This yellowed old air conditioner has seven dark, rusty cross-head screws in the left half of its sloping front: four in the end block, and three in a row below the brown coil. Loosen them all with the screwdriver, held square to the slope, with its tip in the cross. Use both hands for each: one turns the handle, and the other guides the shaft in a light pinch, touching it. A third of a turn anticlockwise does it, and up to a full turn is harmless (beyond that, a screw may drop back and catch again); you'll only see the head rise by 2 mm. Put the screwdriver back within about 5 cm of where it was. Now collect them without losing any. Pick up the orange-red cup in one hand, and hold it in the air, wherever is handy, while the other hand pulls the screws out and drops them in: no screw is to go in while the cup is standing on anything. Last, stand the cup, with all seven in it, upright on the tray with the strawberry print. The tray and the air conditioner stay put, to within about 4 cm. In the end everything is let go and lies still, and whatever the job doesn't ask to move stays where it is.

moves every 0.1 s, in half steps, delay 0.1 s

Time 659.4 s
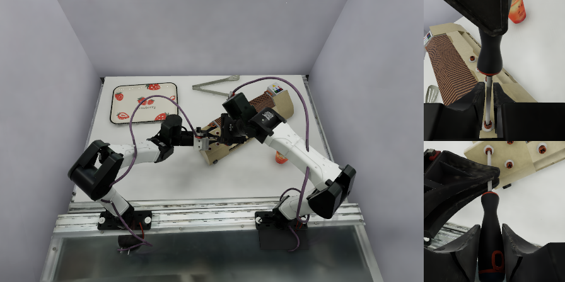C560 R515679356470583546595523521026 L513694366598516507497552415007

R505496509550380424490
R506496511553372419490
R503496512538404441490 L501498503498498499508
R503496512524438463490
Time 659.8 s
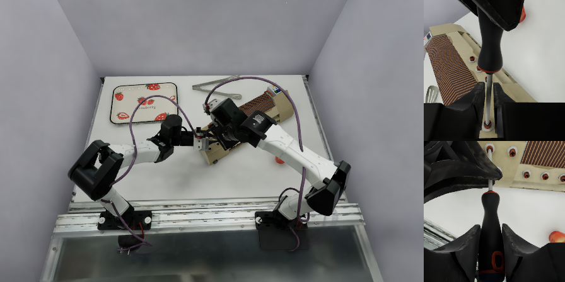C560 R516680356474583549572482567026 L513694366598516507497552415007

R499496511510468483490
R498498508506482492490
R497498507503490497490
R497498505503492499490
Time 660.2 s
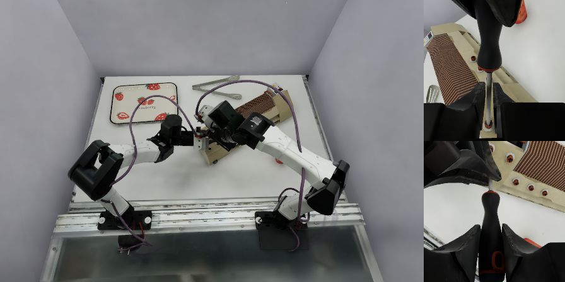C560 R516679357474583550556471577026 L513694366598516507498552415007

R497498505
R496498505
R496498505
R496498505
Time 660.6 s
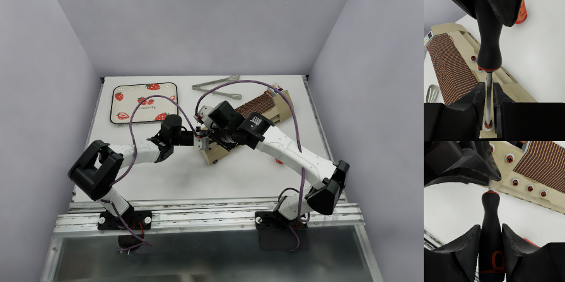C560 R516679357474583550554470578026 L513694366598516508498552414007

R496498505
R496498505
R496498505
R496498505
R496498505
R496498505
R496498505
R496498505
R496498505
R496498505
R496498505
R496498505
R496498505
R496498505
R495500506 L504482495505508489500
R494500508 L506462492513514477500
R495502506 L505464494512518475500
R495502506 L503466493515518472500
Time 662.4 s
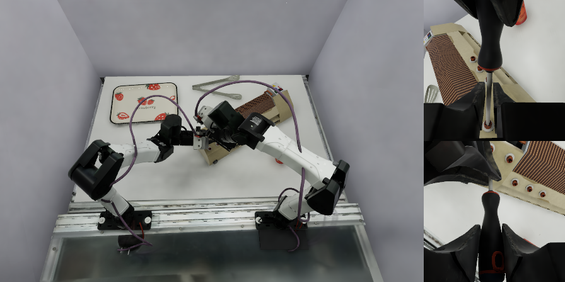C560 R517679357474583550553469579026 L513694366599514506498551414007

R495502506 L501480498513516477500
R495502506 L497494503511510481500
R498502508502492496490 L495506506507506490500
R503502508504484491490 L493516510505498498500
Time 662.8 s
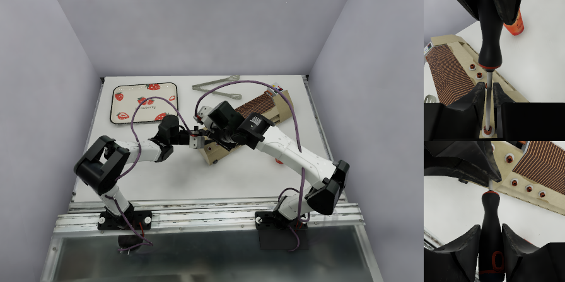C560 R517679357474583550553469579026 L513693366600507501497550413007

R504494520513456471490 L493516510
R504488530524432454490 L493516510
R498478539538408436490 L494518508
R488470545551394427490 L495518506
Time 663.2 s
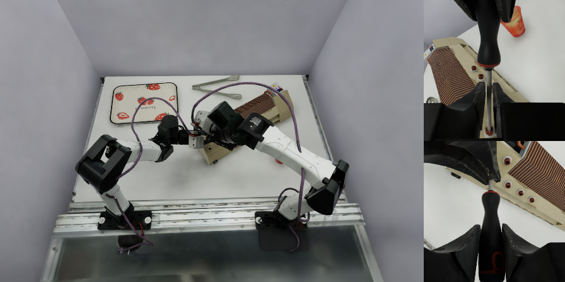C560 R517679358475583549532459586026 L513693366600505500498551414006

R476466542559380419490 L496520505
R470464537565370417490 L497520501
R466468531560382428490 L499518497
R463470527552396440490 L500518496
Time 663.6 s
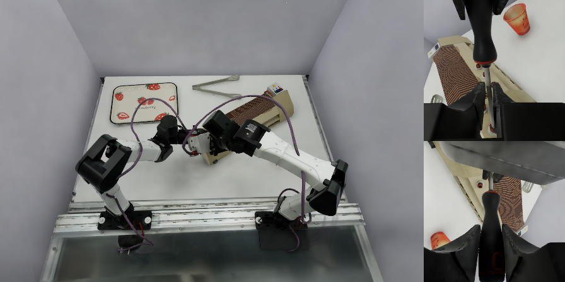C560 R516678360477582553464442573026 L512693368600504503500553415007

R461470522545410450490 L501518494497502503500
R459472518542416458490 L502518492494504504500
R465482508540416461490 L502518492494504504500
R470490499539414463490 L502518490492504503500
